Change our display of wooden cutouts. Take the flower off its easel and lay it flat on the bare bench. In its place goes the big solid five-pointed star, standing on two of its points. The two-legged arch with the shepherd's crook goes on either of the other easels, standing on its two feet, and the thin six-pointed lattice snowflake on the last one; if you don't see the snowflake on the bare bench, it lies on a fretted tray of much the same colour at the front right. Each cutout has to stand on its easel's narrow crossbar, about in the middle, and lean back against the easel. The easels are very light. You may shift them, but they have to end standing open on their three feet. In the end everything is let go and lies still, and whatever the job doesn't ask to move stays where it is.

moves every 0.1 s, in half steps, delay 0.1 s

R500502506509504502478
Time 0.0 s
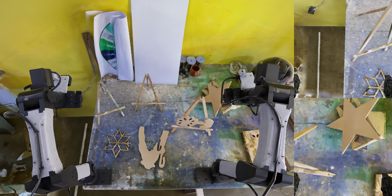C560 R596664346499588547600500503094 L419663343499587550600500502094

R497502511517506502478
R491510504528510505489
R487508497539514507500
R478514487545516507500
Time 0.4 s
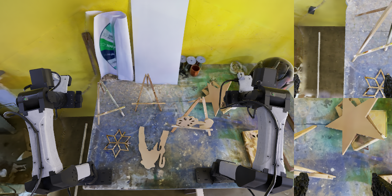C560 R596669345500587550600501500073 L419663343499587550600500502094

R474516486550518508500
R476522488548520508500
R482524488548522510500
R491524488548526508500
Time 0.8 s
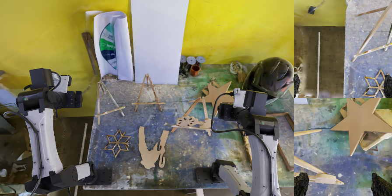C560 R590678338499577564600506495073 L419663343499587550600500502094

R496526485548528508500
R499524482547532506500
R505524480547536506500
R507522480545536507500
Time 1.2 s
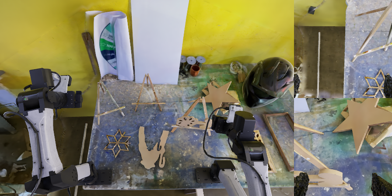C560 R586689332502564577599511489073 L419663343499587550600500502094

R512524481545538507500
R514518484541536508500
R515512486539534508500
R520502491535532509500
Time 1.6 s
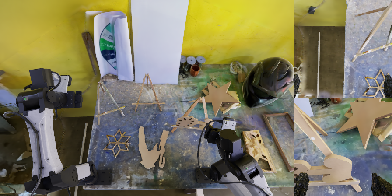C560 R581698327504552586598514487073 L419663343499587550600500502094

R518498491532528510500
R521498493525526510500
R518500491521522509500
R520504491516520506500
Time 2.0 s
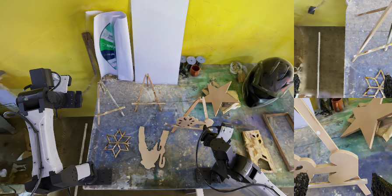C560 R578700325504541591597521486073 L419663343499587550600500502094

R522506490515518502500
R525506492513520501500
R525508492513518501500
R521508495510516498500
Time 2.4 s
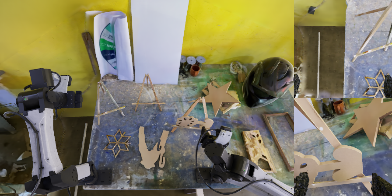C560 R577702324504537593596526486073 L419663343499587550600500502094

R517510496506512492500
R513510495505508488500
R515506496505506488500
R520504497506508490500
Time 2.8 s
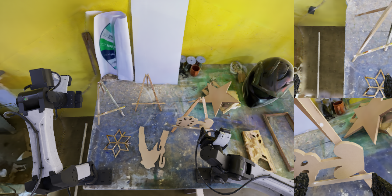C560 R576703323504536593595527486073 L419663343499587550600500502094

R522500498506510490500
R522498498506508490500
R520500499503508489500
R521498501503508489500
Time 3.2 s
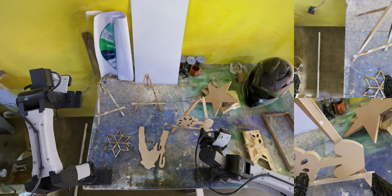C560 R576704323505535594595527485073 L419663343499587550600500502094

R516498500504506491500
R513500501502504493500
R508500500
hold
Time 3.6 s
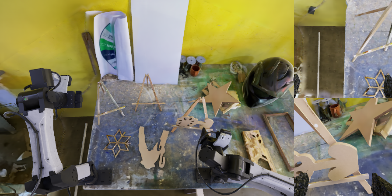C560 R578704323508533594596524483073 L419663343499587550600500502094

hold
hold
hold
R485498506500492500500
R471496514498484499500
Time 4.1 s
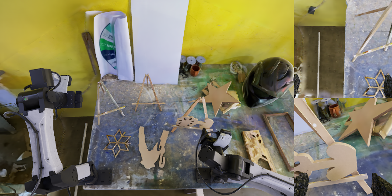C560 R578704323509533594596523483073 L419663343499587550600500502094

R470496528500482502500
R467494541502480508500
R470494545504482509500
R466490546507480511500
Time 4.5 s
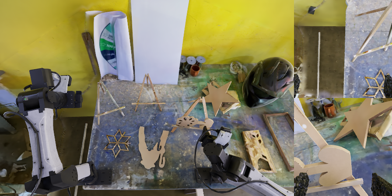C560 R581706326513534593596520479073 L419663343499587550600500502094

R463488542509480510500
R469486539509482512500
R467484533509484510500
R469484531509484510500
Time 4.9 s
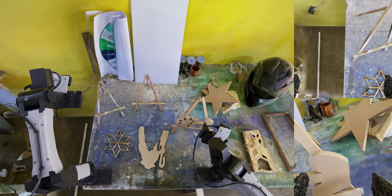C560 R582708331514535592595520478073 L419663343499587550600500502094

R468484529509484510500
R474484527511486510500
R474482527511486510500
R474480527511486510500
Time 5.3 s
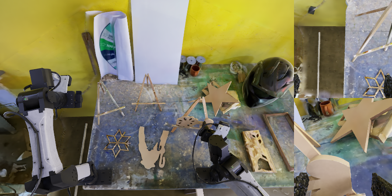C560 R582709333514536592596520478073 L419663343499587550600500502094

R477484524508488508500
R479488522508490506500
R477488516508490506500
R479488514506488507500
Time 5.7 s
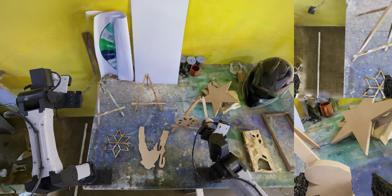C560 R582710335514536592595520478073 L419663343499587550600500502094

R480488511506488507500
R478488512506488507500
R478488510505488505500
R478488510505488505500
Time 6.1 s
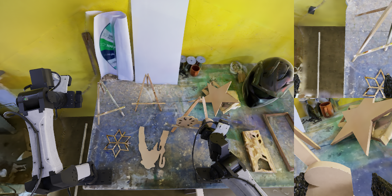C560 R582710336514536592595521478073 L419663343499587550600500502094

R482488509505490505500
R486488508507494504500
R493488506505496503500
R497492503
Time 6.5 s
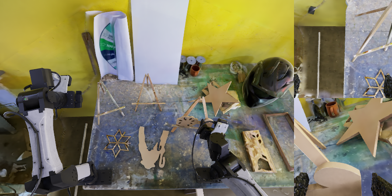C560 R580709337509535593596522482073 L419663343499587550600500502094

R498494500
R500494500
R500496500
R500496500
R500496500
R502496500
R502496500
R502496500
R500496500
R502496500
R502496500
R502496500502502501462
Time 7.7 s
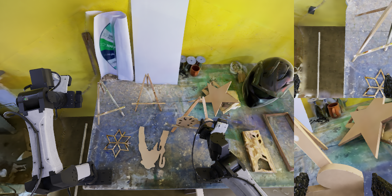C560 R580709337508534594596523483073 L419663343499587550600500502094

R500496500502502501462
R502496500502502501481
R504496501502502501487
R502496501502502501487
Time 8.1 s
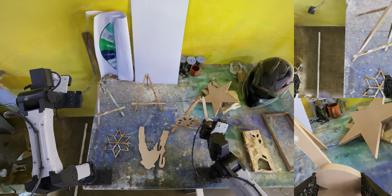C560 R580709337508534594596523483048 L419663343499587550600500502094

R502498500500502500487
R500488502
R503478505
R501464506
R500460506
R501464496
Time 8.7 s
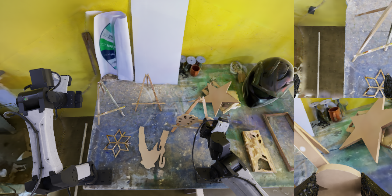C560 R580704338508532594596524483048 L419663343499587550600500502094

R502472483
R504488458485500498490
R507496438480502501490
R518520435464508503490
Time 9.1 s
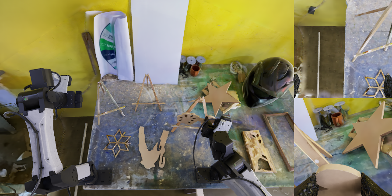C560 R579698335507532594596525485048 L419663343499587550600500502094

R534548440449514503490
R546568447440518501490
R543578450435516502490
R530580449432510507490
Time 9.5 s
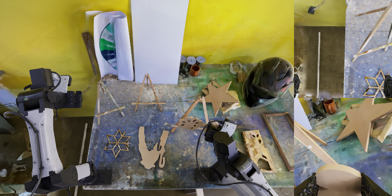C560 R583699328511548587594524475048 L419663343499587550600500502094

R516576450431502514490
R507572449432498517490
R503570448434494517490
R497566447435488519490
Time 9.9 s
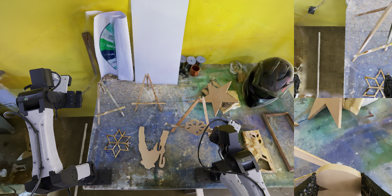C560 R590708323518572568589518458048 L419663343499587550600500502094

R495564448437488518490
R494562446437486520490
R492558444438484522490
R494558446440484522490
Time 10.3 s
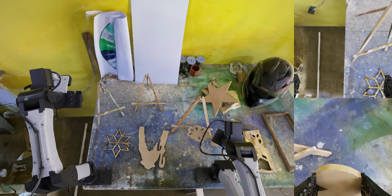C560 R594717317514589543587510451048 L419663343499587550600500502094

R495556448442484523490
R494554452448488522490
R497550455454494520490
R493544465465496517490
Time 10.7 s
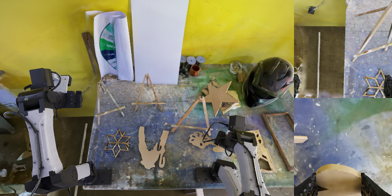C560 R597726312509598517587501450048 L419663343499587550600500502094

R490540470473498517490
R487536474481498515490
R485536475485498514490
R480538472485498514490
